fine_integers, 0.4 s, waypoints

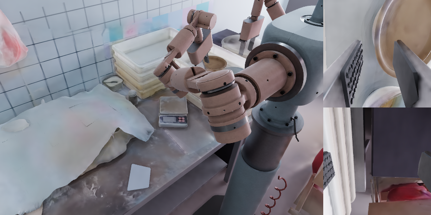R 428 -407 252, 1 1 -100, 4 -100 -1, 82. L 462 -101 264, 9 -47 -88, 12 -87 48, 29. Camera -238 761 898, 59 -48 -65, -63 -77 0
42759,-40723,25175,-31266,-613,-188,8193,46200,-10127,26435,26327,1891,851,2854

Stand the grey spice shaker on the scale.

42765,-40735,25190,-31261,-618,-196,8193,44714,-4177,32515,27041,-96,2243,5831
